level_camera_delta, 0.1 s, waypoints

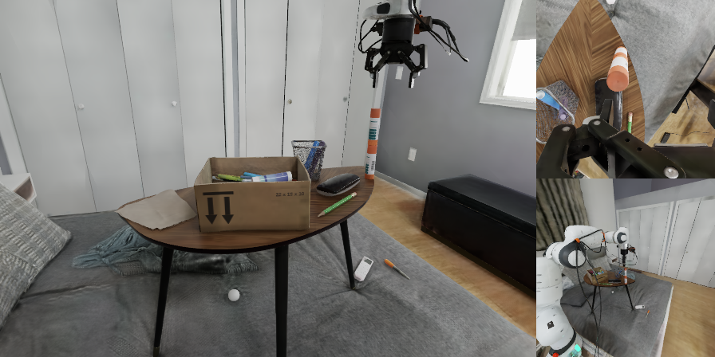R 331 36 859, 1 100 0, 79 0 -62, 88. Camera 300, 0 32 95, 100 1 0

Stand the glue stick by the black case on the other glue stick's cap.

R501499500499500501500
